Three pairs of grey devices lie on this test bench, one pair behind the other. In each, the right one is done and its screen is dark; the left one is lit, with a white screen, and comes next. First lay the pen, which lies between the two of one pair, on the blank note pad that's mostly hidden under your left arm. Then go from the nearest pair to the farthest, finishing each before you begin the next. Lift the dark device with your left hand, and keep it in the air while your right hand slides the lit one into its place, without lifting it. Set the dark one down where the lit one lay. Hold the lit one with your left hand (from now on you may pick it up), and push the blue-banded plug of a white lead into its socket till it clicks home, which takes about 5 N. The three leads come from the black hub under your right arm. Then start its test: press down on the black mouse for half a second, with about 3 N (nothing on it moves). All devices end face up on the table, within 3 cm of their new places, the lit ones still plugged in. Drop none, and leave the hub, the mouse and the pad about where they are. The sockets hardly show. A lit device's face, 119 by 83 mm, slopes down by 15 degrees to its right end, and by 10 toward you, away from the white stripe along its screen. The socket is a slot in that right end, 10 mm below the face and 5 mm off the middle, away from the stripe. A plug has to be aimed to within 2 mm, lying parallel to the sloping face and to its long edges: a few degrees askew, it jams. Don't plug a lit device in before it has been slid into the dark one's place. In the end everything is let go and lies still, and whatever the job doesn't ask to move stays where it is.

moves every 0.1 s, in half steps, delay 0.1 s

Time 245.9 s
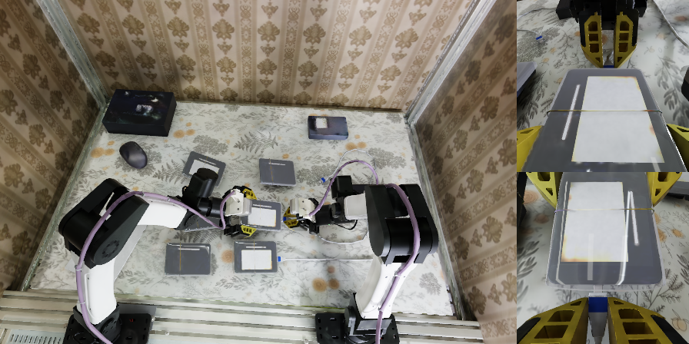C558 R523719342412547510504485599012 L501713344589545504497514401083

R470464492508490514490 L521492484503508496490
R457448485508482523490 L530488476505512493490
R447432479511476533490 L541484468507516492490
R451432482510478531490 L540484469505516493490
R453434481510480531490 L538484470505516493490
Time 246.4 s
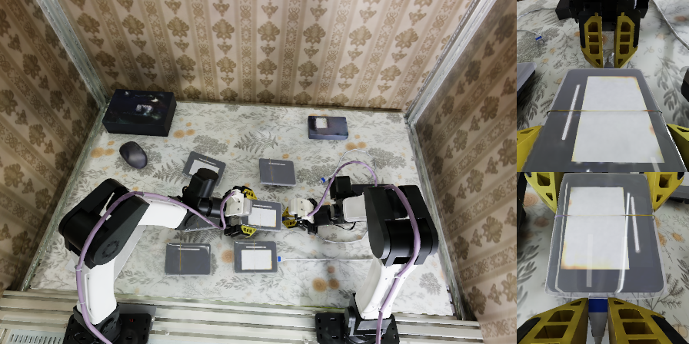C558 R522718341412546510503484599012 L501713343589545504497514401083

R453434481509480532490 L538484470505516493490
R453434481510478531490 L538484470505516493490
R453434481510478531490 L538484470505516493490
R453434481510478531490 L538484470505516493490
R453434481510478531490 L538484470505516493490
R463448487508484523490 L530486476503512494490
R469458490507488517490 L522490483504508495490
R475468493506490510490 L518492487503506496490
R475468493506490510490 L518492487503506496490
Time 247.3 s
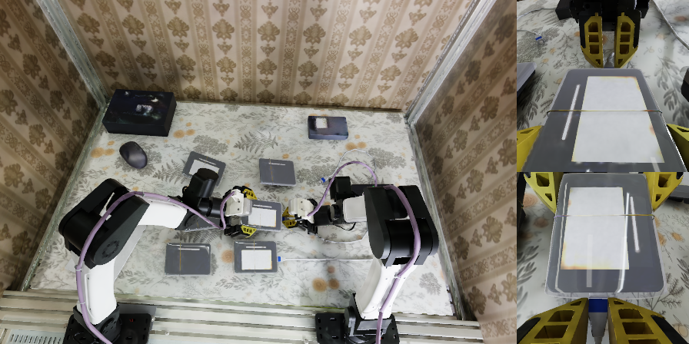C558 R522718341412546511504485599012 L501713343589545504497514401083

R479474496504492507490 L513494490503506496490
R484480495505494504490 L509496492502504499490
R487484498503496501490 L509496495
R490488499502498499490 L505498497502502499490
R495494498503500496490 L502498499500500500490
R498498501502502495490 L498500501
R498500501501502493490 L497500502
R498500501501500493490
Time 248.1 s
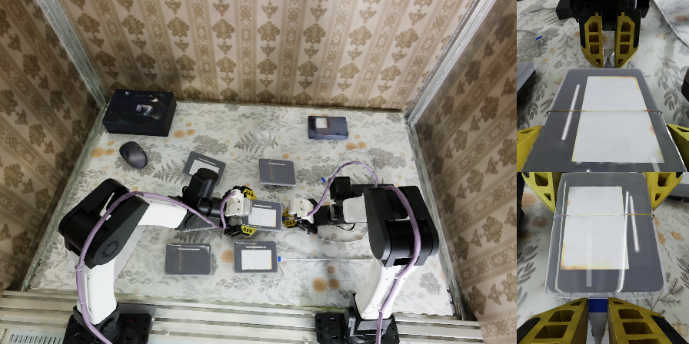C558 R522718341412547511505485599012 L501713344589545504497514401083

R500500500501500493490
R500500500501500493490
R500500500502500495490
R500500500501500493519 L501500497500500500514
R500500500502500495519 L501500497500500500510
R500500500500500496516 L501500497500500500509
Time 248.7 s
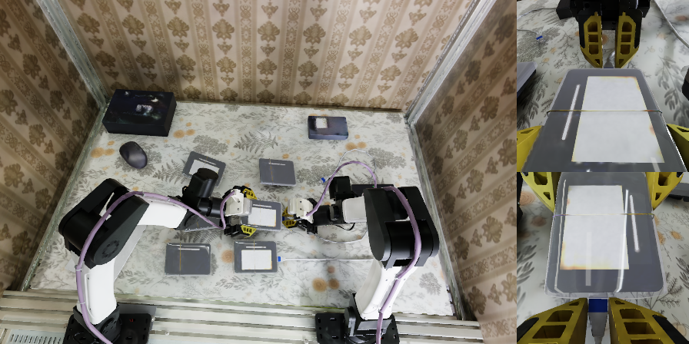C558 R521718341413548511504483599030 L501713344589545505498515401091

R504504503
R505504502
R503502501
R503502501
hold
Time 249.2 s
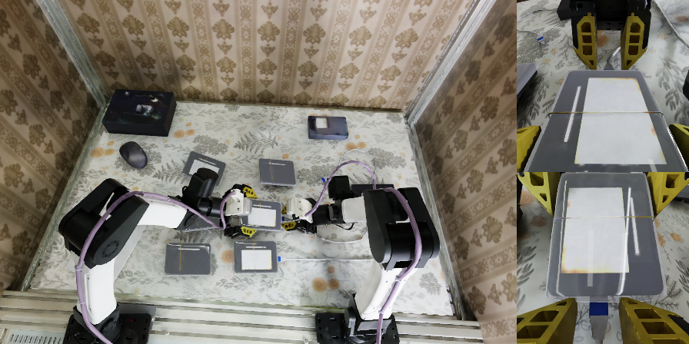C558 R521718342414549512504483599030 L501713344589545505498515401092

R507490501 L493484499
R510478501 L488466500
R518458504501502497500 L479440500499498503500
R524446502502504495500 L470422501497498506500
R537446509500508491500 L452426513494490515500
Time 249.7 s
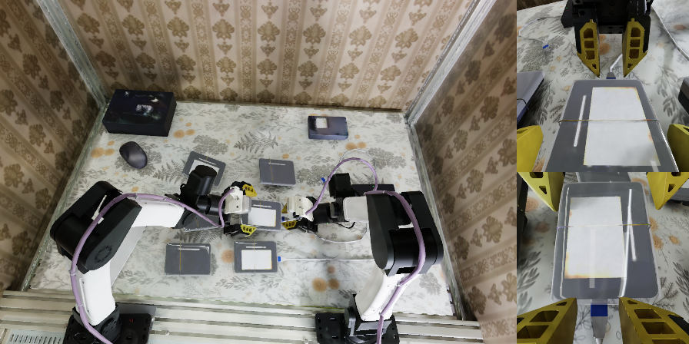C558 R522713342414550512504484599030 L501705344590543506498517401092

R546454513498510488500 L438438521491486521500
R541472511495510487500 L442472514488486523500
R543486519494510485500 L430500519483482530500
R544494530494510485500 L421516524481478536500
R546496536496510484500 L419516527484476537500
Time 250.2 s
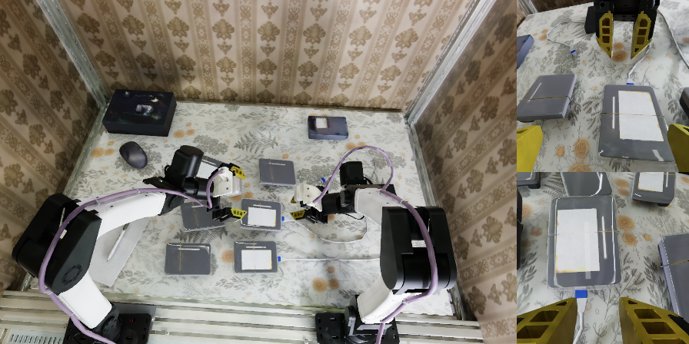C558 R528704346419556517510484598030 L491693350585551513506515401092

R549502542496510484540 L413510533488476536500
R548512540491510484540 L410512532488476536500
R548518540491510484540 L412516531487478535500
R550520541491510484525 L409518530488476536500
R551520542491510484515 L409518530487476537500
